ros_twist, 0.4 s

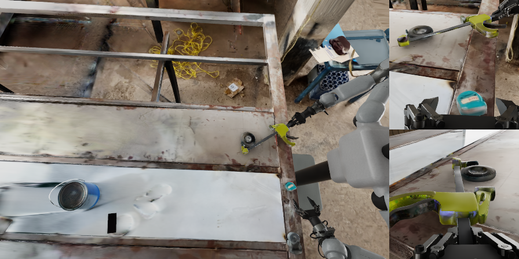R 306 -268 34, 76 50 -40, 53 -85 -6, 18. L 324 216 124, 14 -81 -57, -98 -18 0, 85. Camera 928 285 1343, 2 -36 -93, -100 -4 0

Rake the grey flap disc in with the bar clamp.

right_twist: {linear: {x: -0.103, y: -0.058, z: 0.002}, angular: {x: 0.00, y: 0.00, z: 0.00}}
right_gripper: {position: 0.000}
left_twist: {linear: {x: 0.000, y: 0.000, z: 0.000}, angular: {x: 0.00, y: 0.00, z: 0.00}}
left_gripper: {position: 0.086}
